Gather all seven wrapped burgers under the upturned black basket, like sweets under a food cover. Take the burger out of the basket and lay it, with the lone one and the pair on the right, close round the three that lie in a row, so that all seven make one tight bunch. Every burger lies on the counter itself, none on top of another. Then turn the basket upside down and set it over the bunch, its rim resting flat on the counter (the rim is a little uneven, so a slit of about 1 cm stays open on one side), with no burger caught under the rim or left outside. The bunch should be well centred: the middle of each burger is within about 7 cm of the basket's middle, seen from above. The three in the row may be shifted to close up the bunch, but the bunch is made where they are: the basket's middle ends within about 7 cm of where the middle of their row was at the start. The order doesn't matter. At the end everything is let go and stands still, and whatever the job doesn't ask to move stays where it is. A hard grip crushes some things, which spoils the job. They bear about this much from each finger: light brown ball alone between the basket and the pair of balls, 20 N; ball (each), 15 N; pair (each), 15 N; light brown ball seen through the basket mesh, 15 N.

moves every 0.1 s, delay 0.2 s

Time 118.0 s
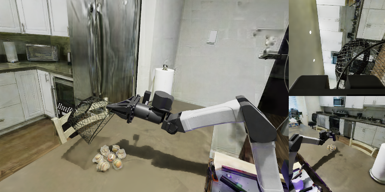C520 R467554375404487523489599507003

R506451498501501516497
R507450498501501516497
R507449497501501516497
R507449497501501516497
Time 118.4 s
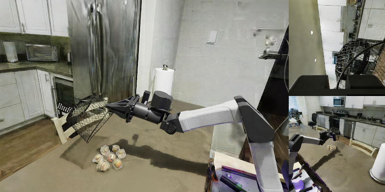C520 R466554375404486523487599507003

R507453497502501515497
R507466497502500511497
R506481498501500506497
R503492498
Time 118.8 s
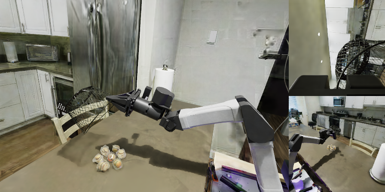C520 R467544376406476524478597508003

R502496498
R502497498
R502497498
R502497498
R502497498
R502497498
R502498498
R502498498
R501498498
R501498498
R501498498
R501498499
hold
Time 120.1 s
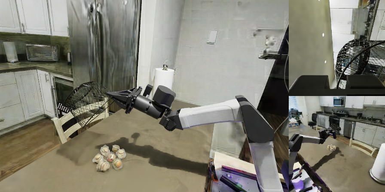C520 R468541376407473524474596508003

hold
R499503499
R499504500
R499504500
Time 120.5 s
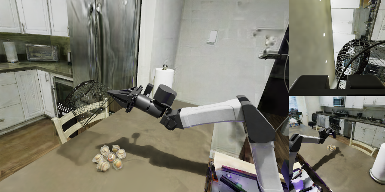C520 R469540376407472524473596509003

R496512500500499499497
R493521500500498498497
R488535501500496498497
R483549502500494497497
R482550503500495497497
R479563505499494495497
R480567505499494495497
R484560505499494497497
R489562503499494498497
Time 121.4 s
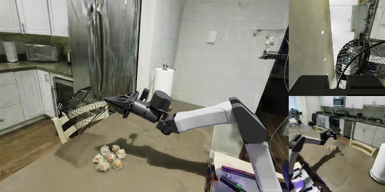C520 R464550375406474520475596508003

R494563504499495498497
R497553504500496499497
R501553506499497499497
R504553506
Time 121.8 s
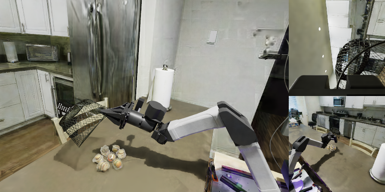C520 R462561374405475517476597507003

R507553506
R506554507
R506552507
R506548506
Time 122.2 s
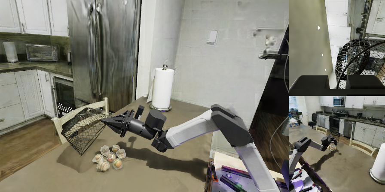C520 R463570374404475516476597507003

R504543506499499498497
R501540506498499496497
R500535506498499496497
R500533507498499496497
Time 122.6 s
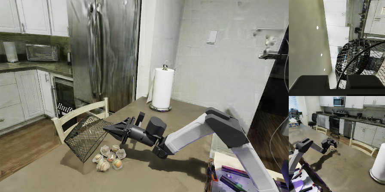C520 R464577374404476515477597507003

R503535506498499495497
R505536506498499494497
R508538506498499493509
R509534506498499493500
R511529505498499494514
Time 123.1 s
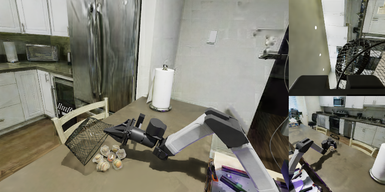C520 R465580374404478515479598506003

R511529505498499492500
R512529505498499491496
R513523504499499492489
R513523503499499492500
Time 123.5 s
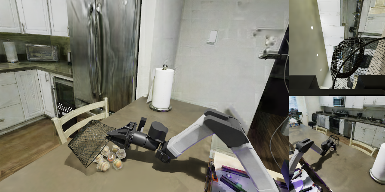C520 R467585374403482516483598505013

R512529504499499490500
R511533504499499489500
R511534504499499488500
R511534504499500488508
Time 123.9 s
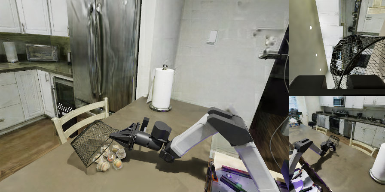C520 R470585374403484515484599504007

R510536504499500487508
R510535504499499487510
R510532504499499488500
R510528504499499489507
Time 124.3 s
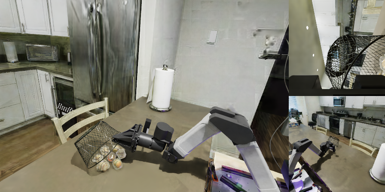C520 R473589373402488516489599503016

R509527503500499490500
R507524503500499491506
R506522503499499492500
R505520504499500493510
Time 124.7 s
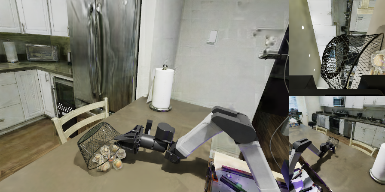C520 R474591373401493515494600503024

R505518504499500493508
R504517504498500493514
R504517504498499493510
R504516504497499493517
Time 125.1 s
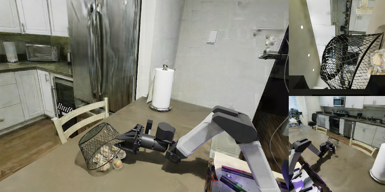C520 R475591373401494515494600503039

R504516504497499493509
R504515504496499494516
R504514504496499494508
R503514505496499494514
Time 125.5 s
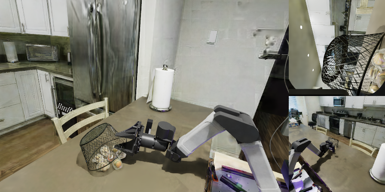C520 R475590373401495515495600502059

R503514505495499494506
R503514505496499494505
R503514505496499495500
R503514504496499495500
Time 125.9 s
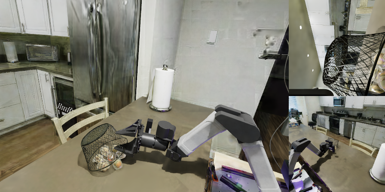C520 R475590373401496515496600502075

R503514505497499495500
R503514505497499495500
R503513504497500496500
R502510502498500497500
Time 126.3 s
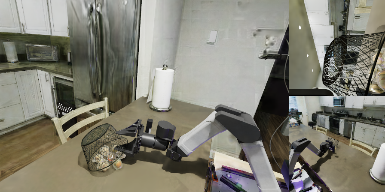C520 R475591373401497515497600501075

R501509499
R500507498
R500505499
R500504499
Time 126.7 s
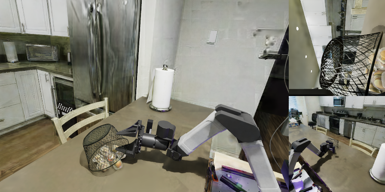C520 R475592374401499515499600499075

R500503499
R500503500
hold
hold
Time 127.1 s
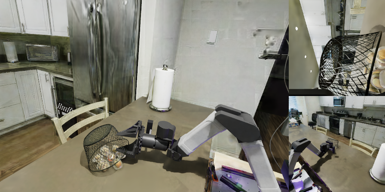C520 R476593374401500515500600499075

R501503498500501500500
R502504496500503500500
R503507495499504498500
R502504497500505498500
R502500497500505497500
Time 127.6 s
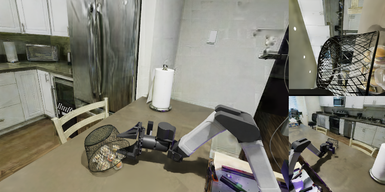C520 R477597374401503515503600497075

R503498497501504496500
R506498496501503495500
R509499497501503495500
R511502497501502494500
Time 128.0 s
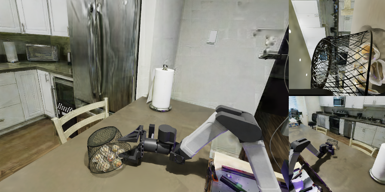C520 R478599374402508517507600495075

R511504497501502493500
R509505498502502492500
R508505499502502492500
R505506501502502491500
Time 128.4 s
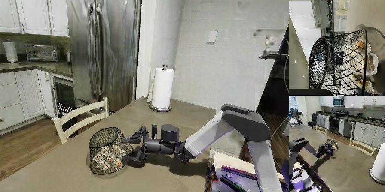C520 R481601372403514517513599493075

R503508501502502491500
R503509502502502490500
R503509502502502490500
R503505503502502491500
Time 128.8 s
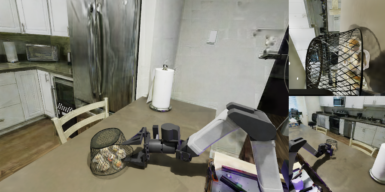C520 R483604371404523517522597491075

R503500503503502492500
R504496503503502492500
R505494504504502493500
R505492504504502493500
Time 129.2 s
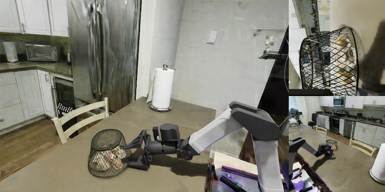C520 R485608370407534515532594488075

R505492505504502494500
R506491504504502494500
R506490505504502494500
R509489504504502496500
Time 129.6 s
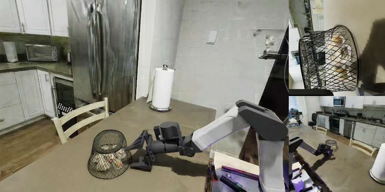C520 R488609369410541514539591487075

R511489504505502498500
R515483504505502500500
R520481504505502499500
R521473504504502499500
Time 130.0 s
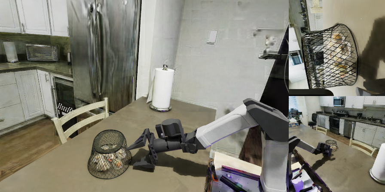C520 R490606368411543514541590488075

R519464504504502499500
R516467503504501498500
R513474502503501497500
R506486503503501497500
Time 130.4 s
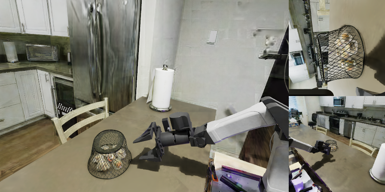C520 R496596368410541516540591488075

R502492504503500498500
R500495505503500499500
R498493505504500500500
R498491505504500501500
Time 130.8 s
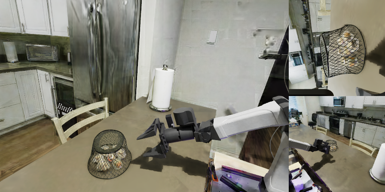C520 R499593367411544516542590487075

R497490505504500501500
R497490505504500501500
R498493504503501501500
R499497502
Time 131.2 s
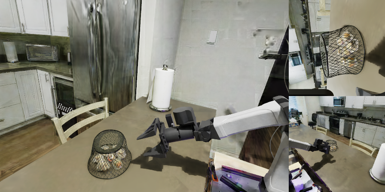C520 R499593368412544516542590489075

hold
hold
hold
hold
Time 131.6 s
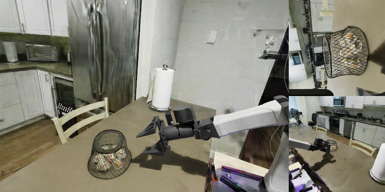C520 R498591368411543517542590491075

hold
hold
hold
hold
hold
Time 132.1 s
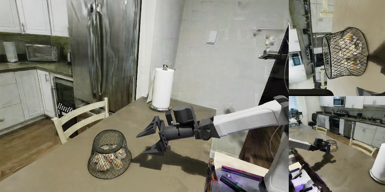C520 R498591369411543518542590491075

hold
hold
hold
hold
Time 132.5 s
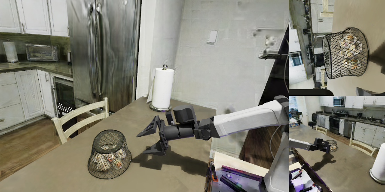C520 R498591369411543518542590491075

done
